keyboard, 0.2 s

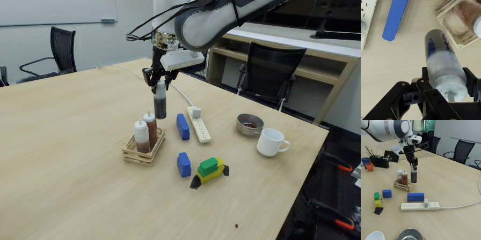R -64 278 595, -14 97 20, -79 1 -61, 49. Camera 505, 2 57 82, 100 -4 0

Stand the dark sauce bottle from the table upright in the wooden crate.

> d1 r1 x39
